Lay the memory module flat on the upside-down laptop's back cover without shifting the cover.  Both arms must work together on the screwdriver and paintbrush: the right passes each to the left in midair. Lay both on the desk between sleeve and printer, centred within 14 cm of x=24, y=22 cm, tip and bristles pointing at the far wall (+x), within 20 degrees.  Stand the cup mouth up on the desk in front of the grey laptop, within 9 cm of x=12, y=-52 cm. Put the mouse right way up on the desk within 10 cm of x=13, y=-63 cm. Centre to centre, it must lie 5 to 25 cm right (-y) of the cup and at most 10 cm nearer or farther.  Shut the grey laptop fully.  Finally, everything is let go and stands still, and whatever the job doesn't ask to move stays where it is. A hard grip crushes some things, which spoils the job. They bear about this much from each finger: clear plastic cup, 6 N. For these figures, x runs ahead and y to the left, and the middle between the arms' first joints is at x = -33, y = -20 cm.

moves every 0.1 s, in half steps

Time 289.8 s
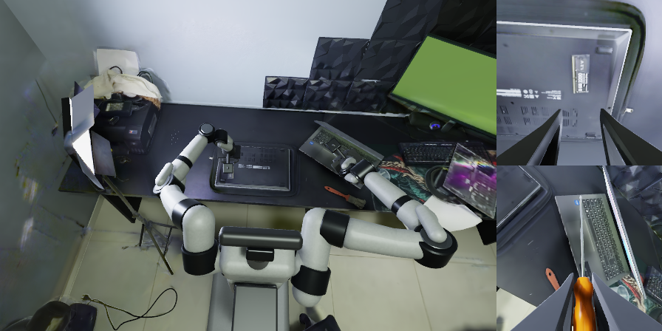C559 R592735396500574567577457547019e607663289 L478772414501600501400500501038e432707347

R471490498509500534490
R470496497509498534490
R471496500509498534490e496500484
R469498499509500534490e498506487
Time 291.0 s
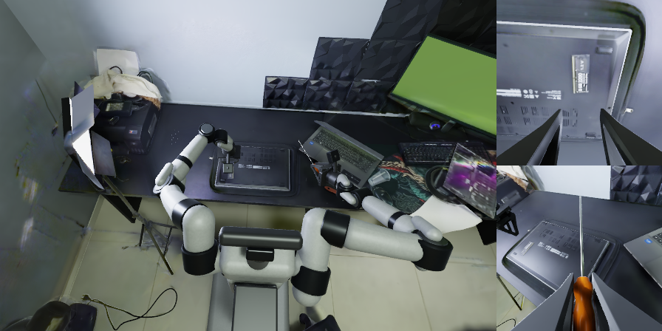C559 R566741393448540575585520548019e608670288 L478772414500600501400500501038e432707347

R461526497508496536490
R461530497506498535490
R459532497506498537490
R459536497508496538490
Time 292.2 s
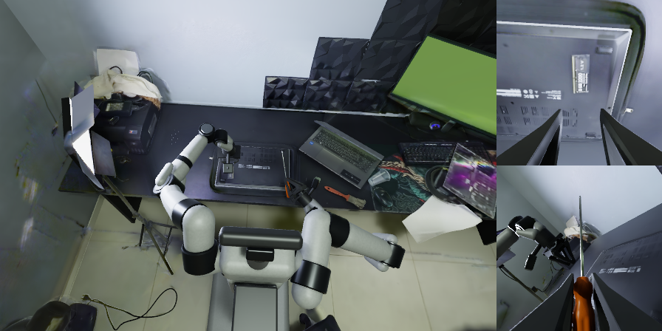C559 R540764388435479573543569558019e606716297 L478772414500600501400500501038e432707347

R463528500509498534490
R476516503508500523490
R483516501506500516490
R487514502506500516490
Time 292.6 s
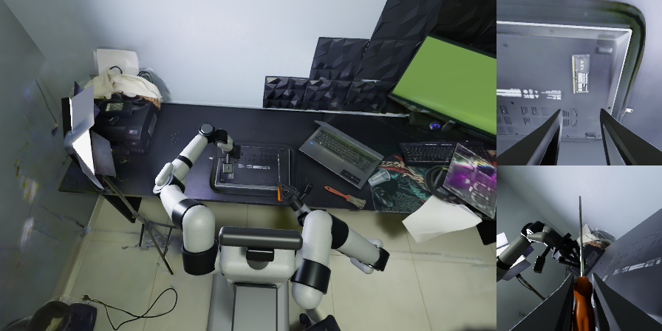C559 R534769388440466572531573561019e600728297 L478772414500600501400500501038e432707347

R487512502506500516490
R485512500503498511490
R495506503
R501502504503500505490
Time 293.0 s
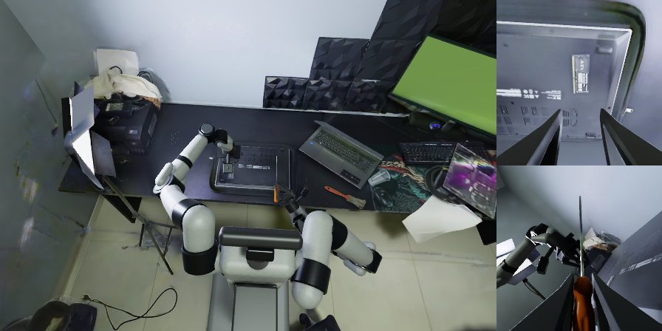C559 R531771387443460571524575561019e596734296 L478772414500600501400500501038e432707347

R501504504505500506490
R495508503503498505490
R494508500502498507490
R497504503505500506490
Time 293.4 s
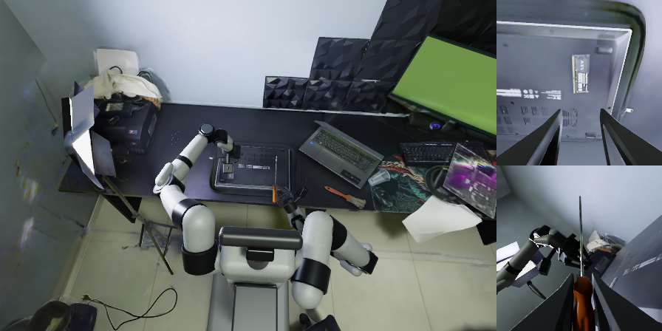C559 R530772387444456571520575563019e594736296 L478772414500600501400500501038e432707347

R497506503503500505490
R499504504
R503500505
R505498504
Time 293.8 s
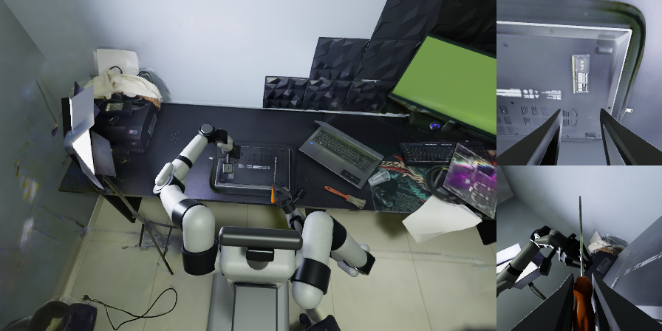C559 R529773387445455571519576563019e593738296 L478772414500600501400500501038e432707347

R505498504
R507498504
R503498503
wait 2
L509498496495494494493
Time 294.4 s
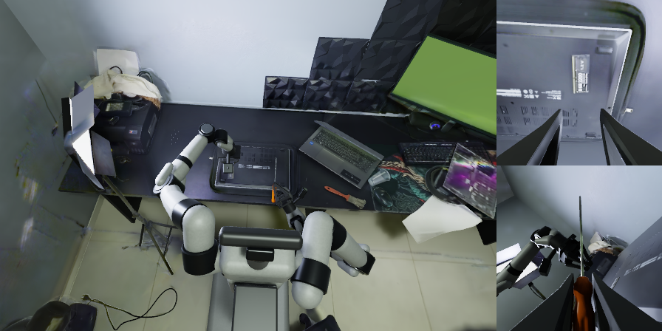C559 R529773387445455570519575563019e593738296 L479772414501600501400501500037e432707347

L517496490493486490493
L520496489491482487500
L516500488491484489500e492480498
L523500486487482486500e494478498
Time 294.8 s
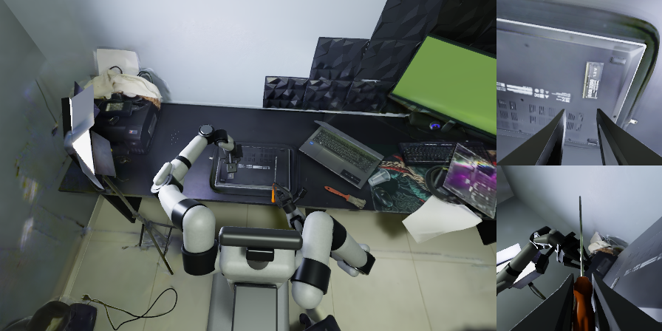C559 R529773387445455570519575563019e593738296 L483772411509600495401508489031e431706347

L529494487489476482500
L516492496492480485500
L517494490492482485500
L531494486489478480500
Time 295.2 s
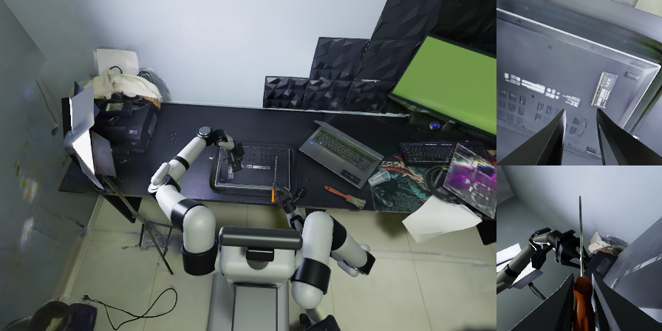C559 R529773387445455570519575563019e593738296 L487770410520598492405517473031e429704346

L524498488490482485500
L520502487487482486500
L527500485487476482500
L522498488490482485500
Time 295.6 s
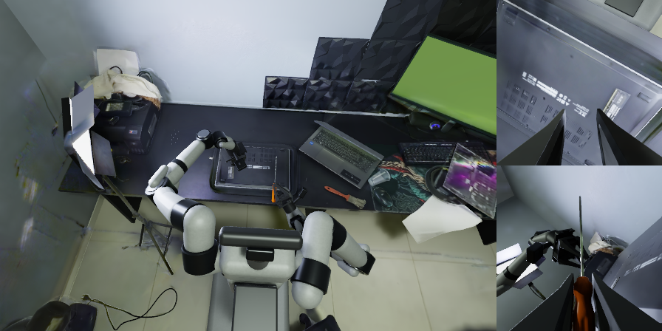C559 R529773387445455570519575563019e593738296 L492769408531594488412524459031e426705344

L520500487490482485500e486498490
L525498486487474480500
L520498489492482485500
L517498490492482485500
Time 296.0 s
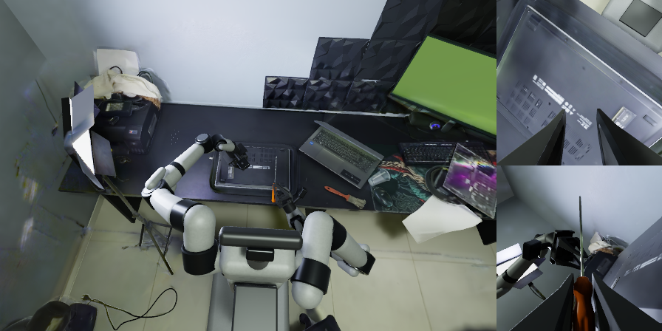C559 R529773387445455570519575563019e593738296 L495768406542590487422529445031e424705342

L526496489487474482500
L518500489489482487500
L518502489490482485500
L524498490487474480500
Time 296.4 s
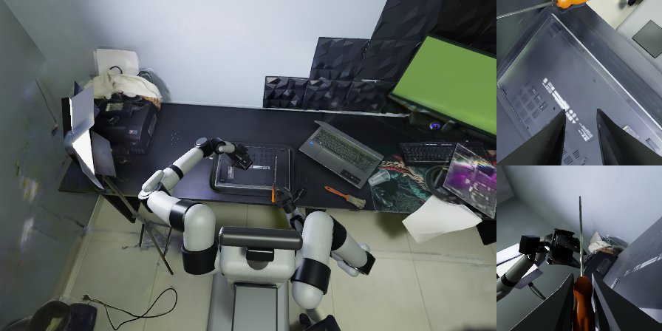C559 R529773387445455570519575563019e593738296 L500767405554583488434532432031e421706339

L527498485486470477500
L525500484485470479500
L522498488483470479500
L522498490484470477500
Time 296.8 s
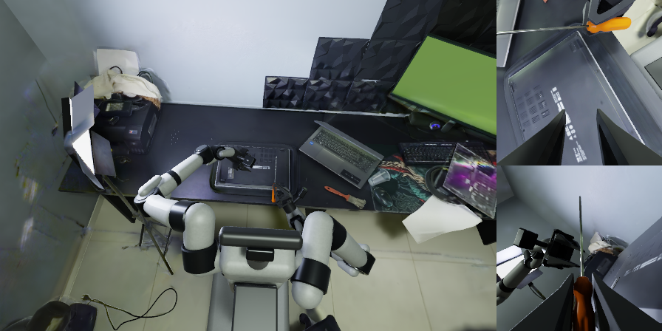C559 R529773387445455570519575563019e593738296 L505765402568573492455533417031e418708336

L522500490486470477500
L522500488485470479500
L520500489483470479500
L519500491483470479500
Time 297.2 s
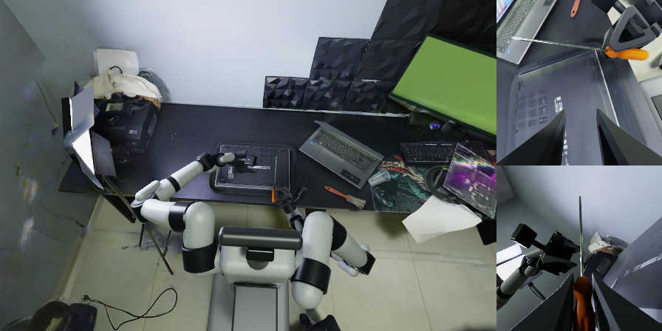C559 R529773387445455570519575563019e593738296 L509764401579561501479529407031e415710332

L515502492483470479500
L517500490485470479500
L515500492485470479500
L515500492483470479500
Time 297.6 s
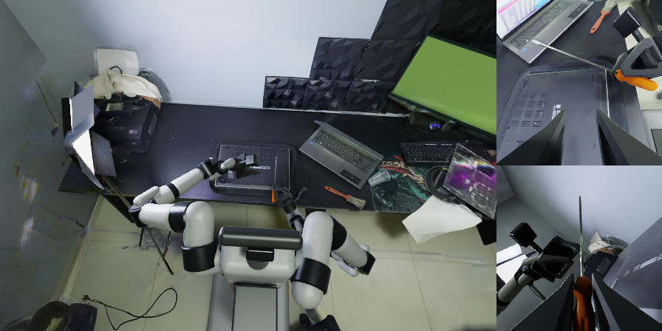C559 R529773387445455570519575563019e593738296 L513763399586549512502520402031e414714329

L512504493483470479500
L512502493485470479500
L512502493483468479500
L512502493483468479500
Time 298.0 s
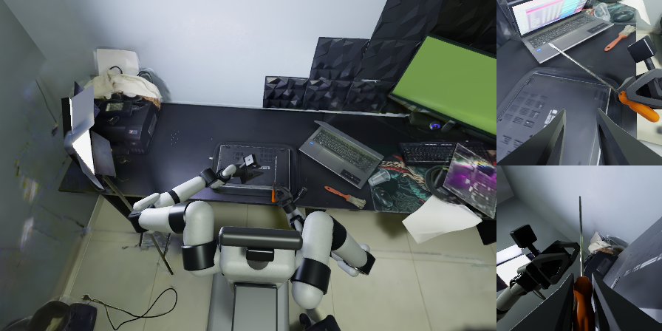C559 R529773387445455570519575563019e593738296 L516763398589538526525508404031e413718325

L510504493483470479500
L510504493483470479500
L512502493483470479500
L514500494483470479500
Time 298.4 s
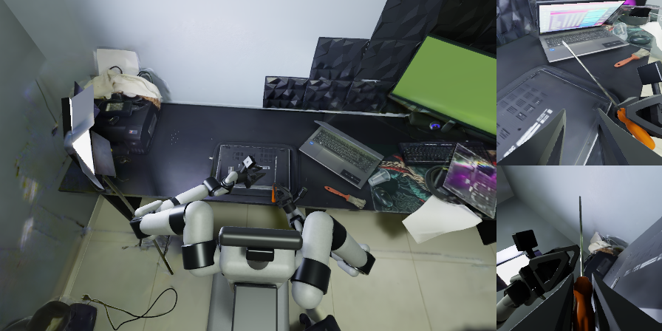C559 R529773387445455570519575563019e593738296 L517763398586530541545493411031e413723322

L517498492484470477500
L519494493486472477500
L514496494490482485500
L511496497491482487500
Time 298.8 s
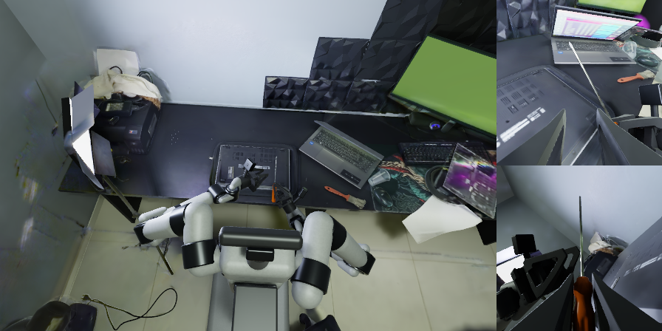C559 R529773387445455570519575563019e593738296 L519763396581524553557480421031e415729319

L511496499490478485500
L514494494490480483500
L512498493490482485500e519542476
L511496497490480485500e522544475
